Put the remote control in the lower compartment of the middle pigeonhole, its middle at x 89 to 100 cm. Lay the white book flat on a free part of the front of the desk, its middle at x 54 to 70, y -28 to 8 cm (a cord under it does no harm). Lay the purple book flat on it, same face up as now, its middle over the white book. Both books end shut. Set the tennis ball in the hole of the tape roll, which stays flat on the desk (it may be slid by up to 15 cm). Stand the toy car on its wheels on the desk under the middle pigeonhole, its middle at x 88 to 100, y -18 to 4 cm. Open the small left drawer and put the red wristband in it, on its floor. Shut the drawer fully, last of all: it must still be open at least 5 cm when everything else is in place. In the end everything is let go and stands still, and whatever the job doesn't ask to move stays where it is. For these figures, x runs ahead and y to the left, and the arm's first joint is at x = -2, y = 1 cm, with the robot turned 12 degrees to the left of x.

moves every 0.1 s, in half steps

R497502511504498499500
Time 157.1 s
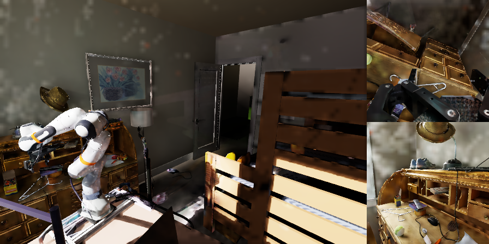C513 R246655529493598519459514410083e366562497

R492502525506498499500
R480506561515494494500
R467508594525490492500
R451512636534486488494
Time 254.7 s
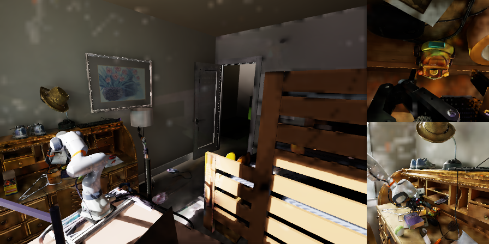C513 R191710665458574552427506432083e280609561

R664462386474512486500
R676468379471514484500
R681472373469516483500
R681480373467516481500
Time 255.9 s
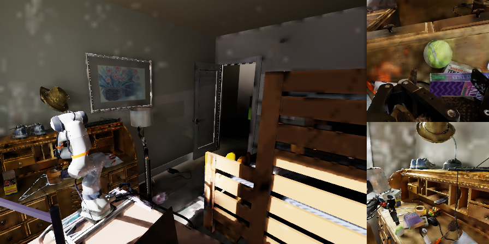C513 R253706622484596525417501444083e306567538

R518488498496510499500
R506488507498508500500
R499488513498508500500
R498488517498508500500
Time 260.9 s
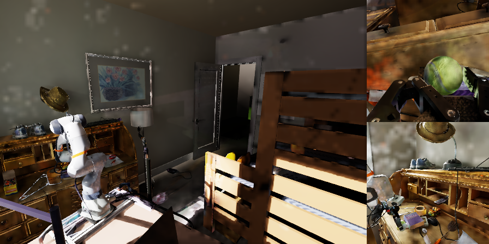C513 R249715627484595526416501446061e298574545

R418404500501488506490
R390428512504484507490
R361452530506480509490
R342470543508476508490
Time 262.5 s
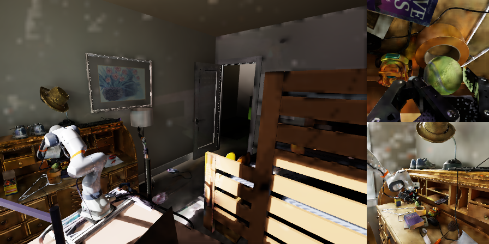C513 R181705642462587530437499423061e279598552

R493496506
R495496503
R495498503
R497500503
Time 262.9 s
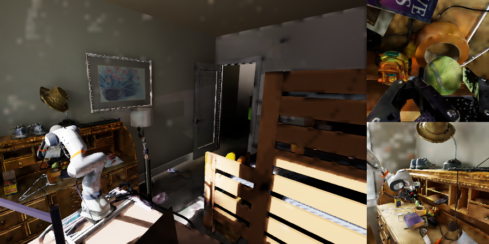C513 R181705643463588530438500422061e279598552

hold
hold
hold
hold
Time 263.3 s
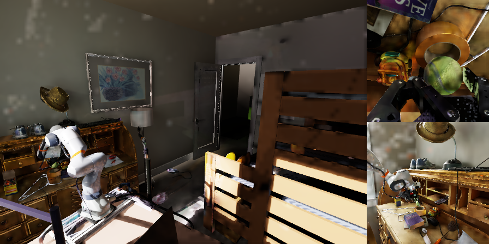C513 R180705643463588530437500422061e279599553

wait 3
R496504501
R490512502
R477528508
R465544510
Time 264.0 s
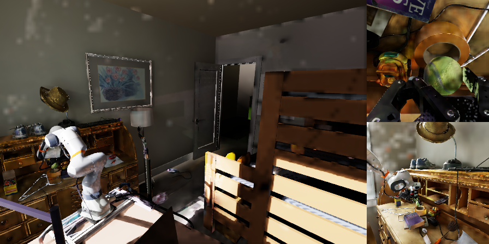C513 R179706643463588529437500422061e278601553

R466552512
R468556514
R478550512
R484540510
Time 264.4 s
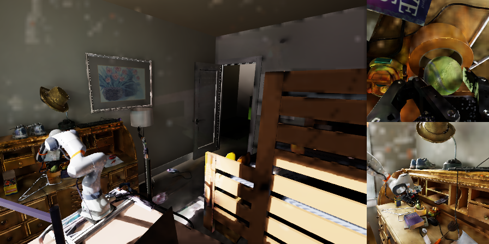C513 R176713643464589529437500422061e276607555

R490526509
R492516508
R492506508
R493500506
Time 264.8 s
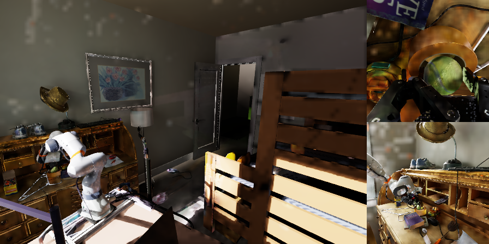C513 R175717644464589529437500422061e275610556

R495498505502500501518
R495498503502500501518
R497500503502500501518
R497500503502500501512
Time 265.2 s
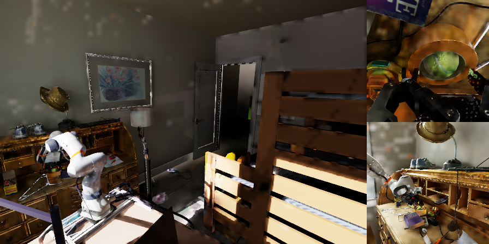C513 R175717644464589529437500422078e275611556

hold
hold
hold
hold
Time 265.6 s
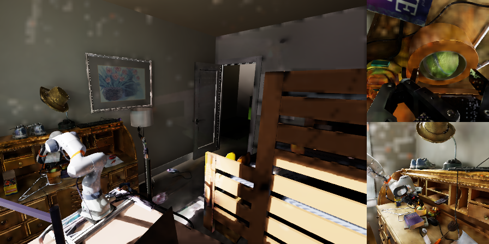C513 R175717644463588530437500422079e275611556

hold
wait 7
R506486492
R511474485
R516442465
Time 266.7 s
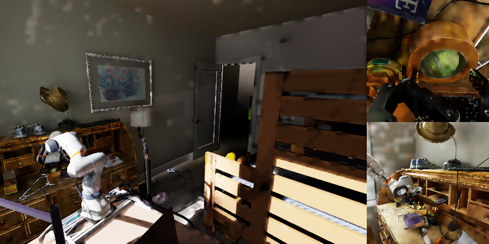C513 R174716645463588530437500422079e275610555

R523412443500500500500
R505390410503498503493
R489382385504496507493
R465384366509496510487
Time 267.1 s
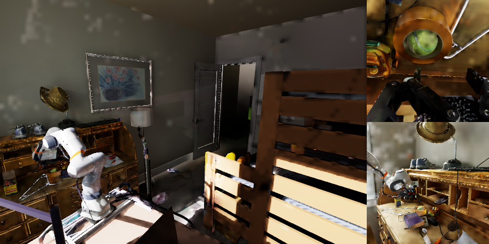C513 R170704638458585532438499421072e276602551

R453392359512496514493
R445398359514496513487
R444402363514496515493
R442410378514496515488
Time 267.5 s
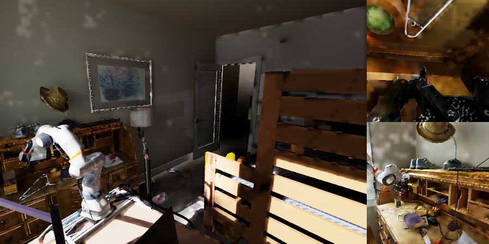C513 R154686614448577536442498419056e275594537

R439418393514496513494
R433454436511498510492
R424484475510500508500
R424510517507500504500
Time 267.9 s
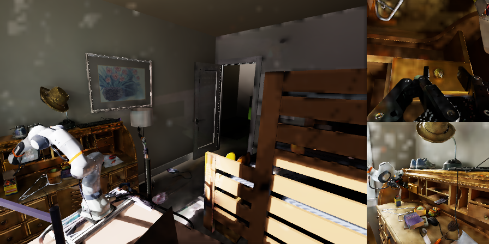C513 R142678601441572537445498417047e273594529

R422528542507502502500
R434536549
R442532549
R456522540
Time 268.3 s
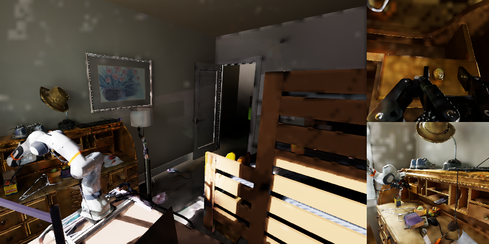C513 R133682606441571539444499417047e268605532

R466512531
R478504520
R487500514
R494498510
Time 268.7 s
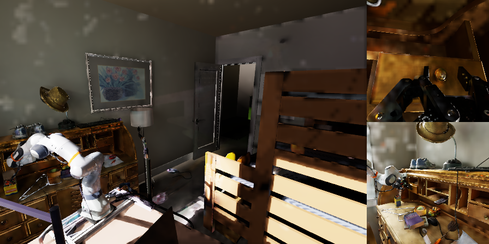C513 R130684608440570539444499417047e266610534

R498498509
R502500510
R502500508
R501500504
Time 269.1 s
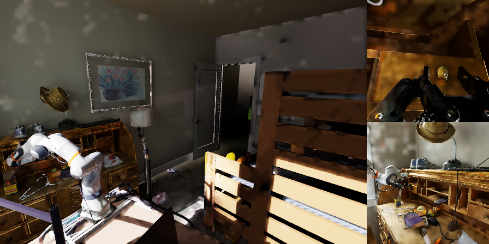C513 R130683609441571539444499417047e266610534

hold
hold
hold
hold
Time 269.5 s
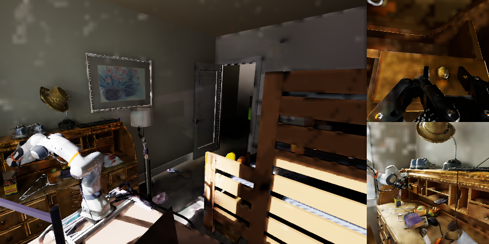C513 R130683609441571540444500417047e266611534

hold
hold
hold
R502500501500500500460
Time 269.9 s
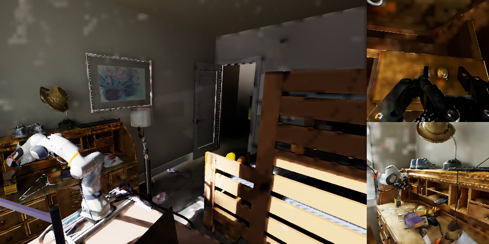C513 R130683609441571540444500417046e266611534

R502500501500500500460
R502500500500500500460
R502500500500500500466
R502502500500500500476
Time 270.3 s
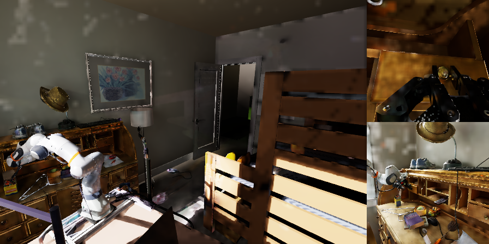C513 R130683609441571540444500417022e266611533

R502502500500500500479
R502500500500500500479
R502502500500500500479
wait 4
R507502494
R512500491
R529500474
R544500460
R564500441
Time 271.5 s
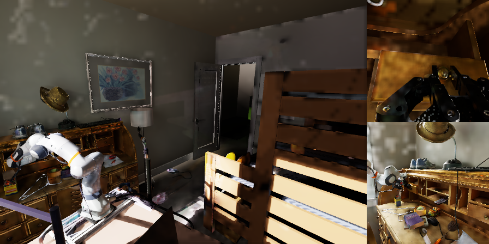C513 R131683607441569541444500417022e266608532

R580500425
R589500417
R594500411
R585500419495500497490
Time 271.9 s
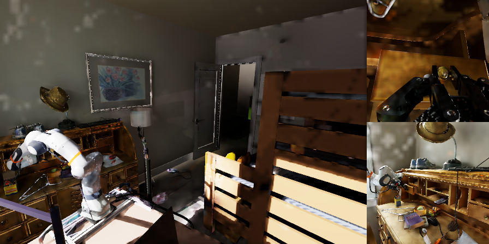C513 R140683599440569541444501417022e269599526

R576500430495500497490
R559500446495500497490
R545500458
R534500471
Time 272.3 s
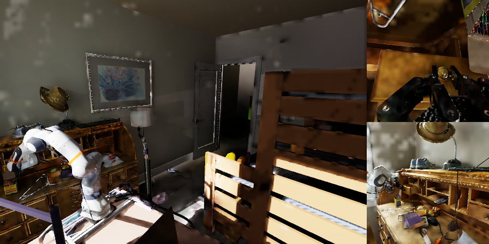C513 R146683593441569541444501417022e272593522

R526500479
R519500483
R517500486
R516500488
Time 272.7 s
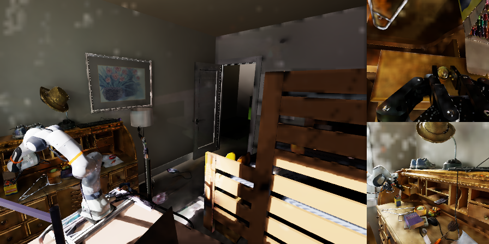C513 R147683592441570541444501417022e273592522

R514500488
R511500493
R505500497
hold
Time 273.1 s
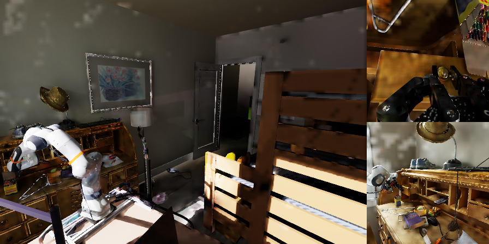C513 R149683591441570540444500417022e274591521

hold
R499500504
R499500504
R499500504
R499500504
R499500504
R499500504
R499500504
R499500504
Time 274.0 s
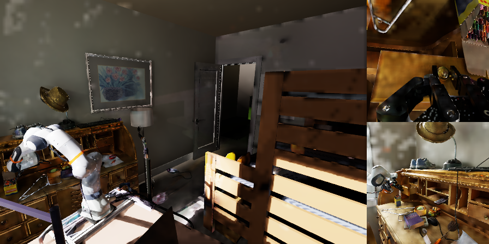C513 R149683590441571540444500417022e274590521

R499500504500500500521
R499500504500500500521
R499500504500500500521
R496498499500498500512
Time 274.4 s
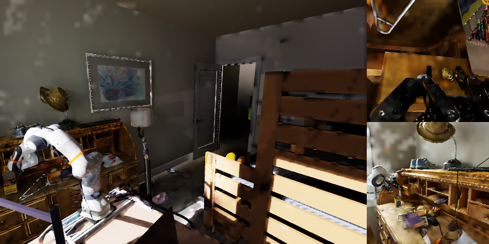C513 R150684592442571540442499418041e274590521

R490496492
R489496488
R489494490
R491492496
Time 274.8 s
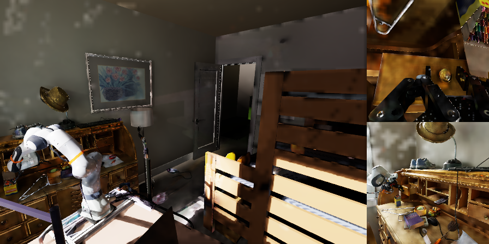C513 R149684591442571540443499418042e274590521

R494492499
R496494501
hold
hold
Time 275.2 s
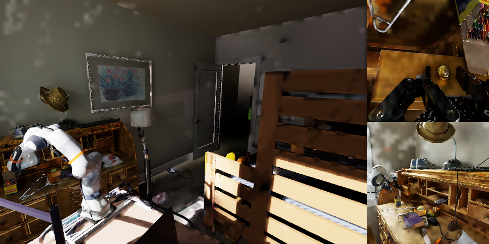C513 R149683591441570540444499417042e274590521

R516498490
R530494478
R568492485499502496500
R605492493496506493500
R644498527491512488500
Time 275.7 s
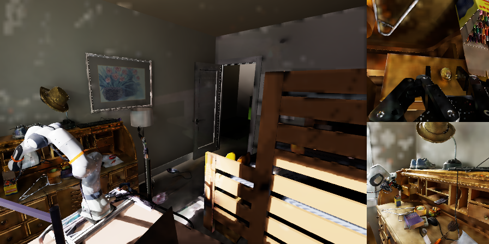C513 R154683591443572539443499418042e277586522

R670502555487518482500
R684506579487520481500
R688510588485522479500
R687514590485522481500
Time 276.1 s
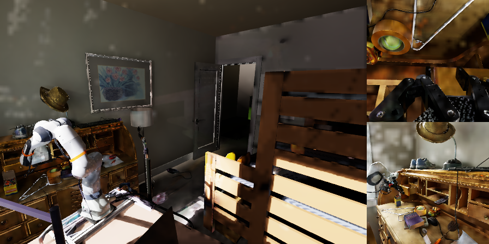C513 R177683604453578541435500424042e286578525

R680516590486522483500
R675518591488522486500
R671518592491522490500
R665520596494522491500
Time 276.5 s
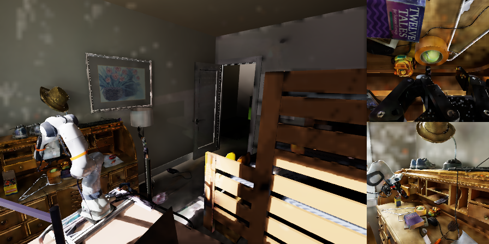C513 R201685621462583542427502432042e293573532

R661522596496522493500
R656522598499522496500
R651522597500522498500
R648522600502524500500
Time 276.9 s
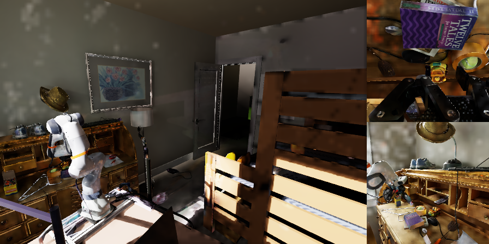C513 R224689638470584545420504440042e299571539

R648520602502524500500
R646520602502524500500
R644522603504524499500
R643524605504524499500
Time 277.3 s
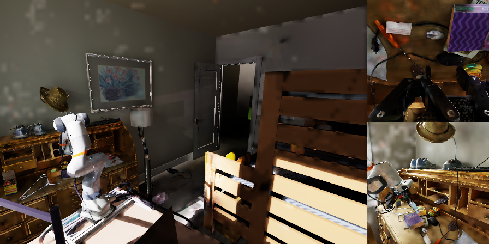C513 R246691655477584549414506449042e305572547

R642528608503526497500
R637532613503526497500
R630534621506526499500e520536575
R615538633506524501500e517550586
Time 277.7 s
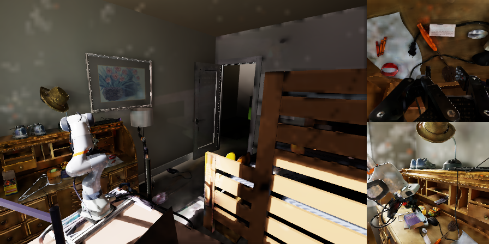C513 R267693671484584552409508459042e310574556

R605544643509524502500
R585548656510526506495
R567554667512524505495
R546560678515524509492
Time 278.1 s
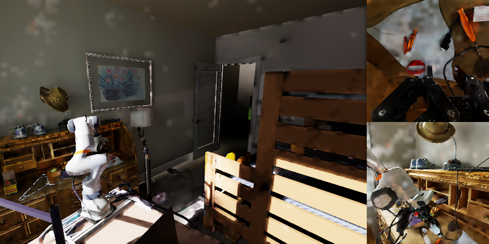C513 R282696691489581557405508470036e313582568

R529566688517524510495
R519570695518524514492
R513574698518526516495
R510570683516524517494
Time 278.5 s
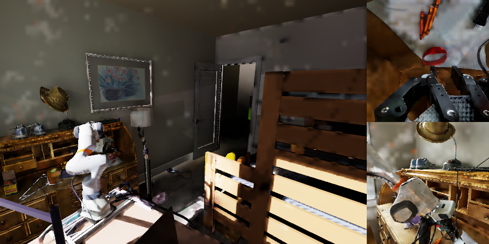C513 R288702716491576564402505480027e313598581

R508566667514522515500
R501554630511518512500
R495542598510514508500
R487530563508510506500
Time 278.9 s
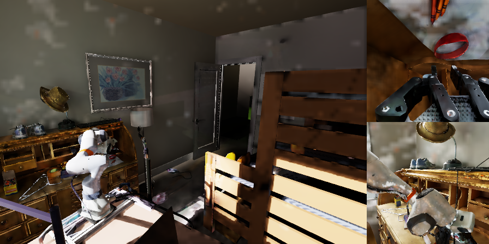C513 R291707733492573568401501487025e314616589

R483522539505506505500
R485518522503506503500
R489516513
R494518508
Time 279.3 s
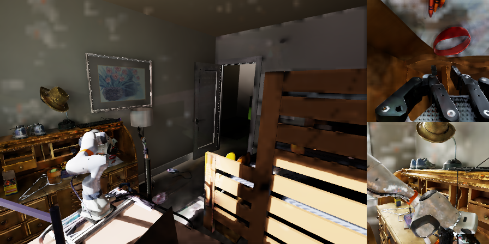C513 R290708736492571569401500488025e313621590

R495518505
R493518504
R492512502
R494506501
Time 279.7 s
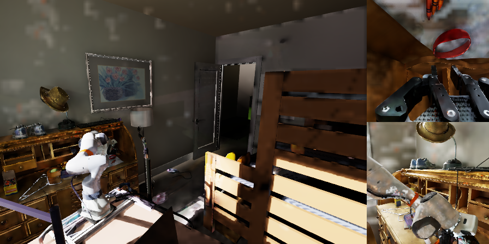C513 R289710736493572570401500490025e312623590

hold
R504498501
R506496499
R506498499
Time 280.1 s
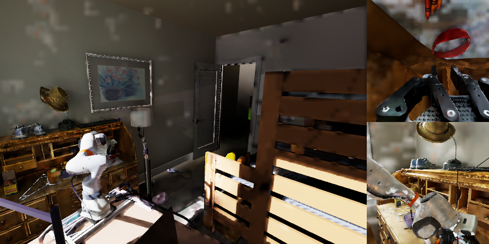C513 R289710737493571570400500490025e311624590

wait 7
R499500496
R497500497
R497500497
R498502499
R498506499500504500500
R499514504500510500508
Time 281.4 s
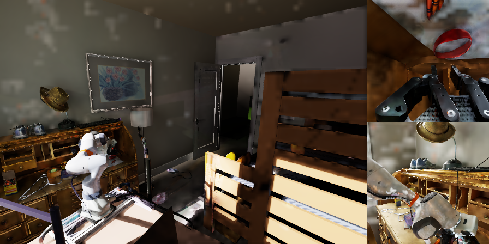C513 R289710737493572569400500491026e311624590

R500522510502518500508
R500534518504526499515
R494542526508530498509
R485544530510530498513
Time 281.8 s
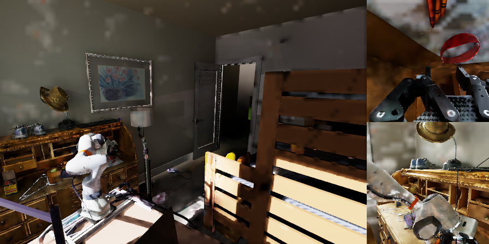C513 R292714737503573568400499505043e307629589

R479542534512526497506
R477532530512518497507
R476524527512512497500
R479514522510506498500
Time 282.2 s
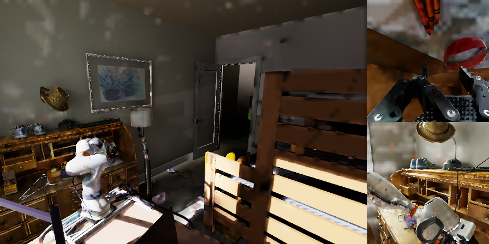C513 R292719739511571569401500516051e304639588

R482506519508502498500
R481502515506498499500
R482500513506498499500
R484500510
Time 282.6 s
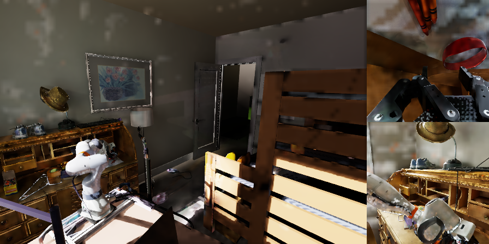C513 R291719740512571570401500517051e304642588

R488500509
R487502507
R489502505
R493500504
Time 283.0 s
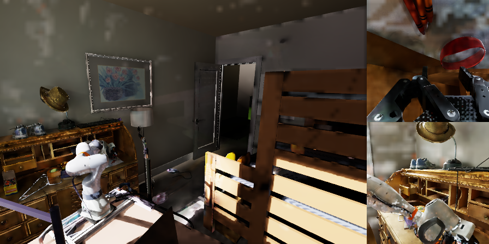C513 R290720741512569571401500516051e304644588

R497498503
R500496502
R504496501
R504498499
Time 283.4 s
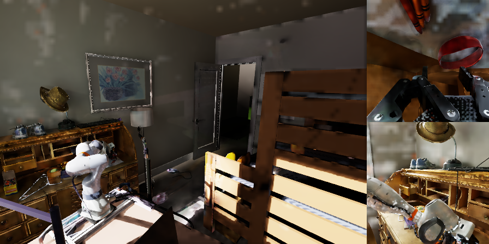C513 R289720741512569572401500516051e304645588

R504498499
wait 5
R504502499
R501504498
R501512498
R500518498
R500530498
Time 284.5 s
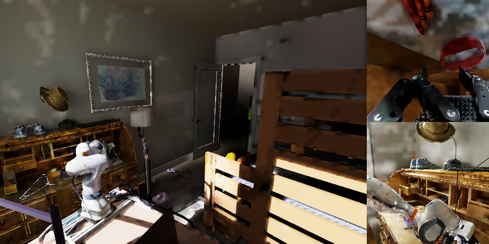C513 R290720741512569571401500516051e305645588

R498538500
R498540500
R497538503
R495528505
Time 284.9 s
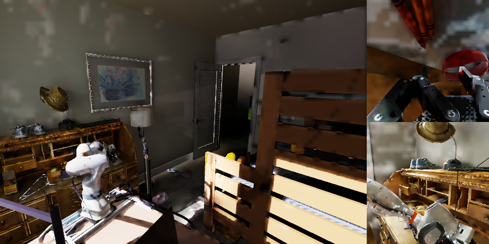C513 R290725740512570570401500517051e305648588

R494520508
R494512510
R494508508
R496504507
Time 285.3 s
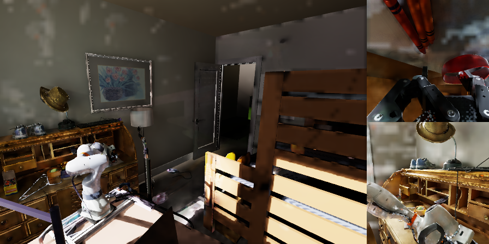C513 R290727740512570570401500517051e306650588

R495504505
R495504505502498500460
R495504505502498500460
R497504505502498500460
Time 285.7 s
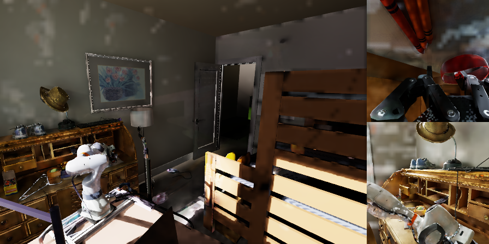C513 R290727741512570571401500516033e307651588

R499504504502498500463
R500502502502498500473
R500500502502500500482
R500498502502500500492
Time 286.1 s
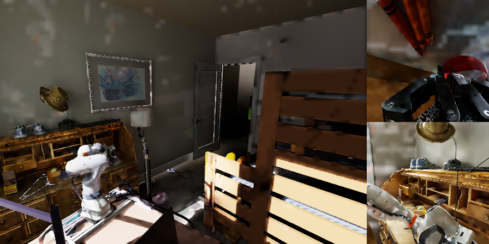C513 R290728741511569571401500516006e308652589

R500498502502500500495
R500498500500500500495
R500498500500500500495
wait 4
R501492498
R501484496
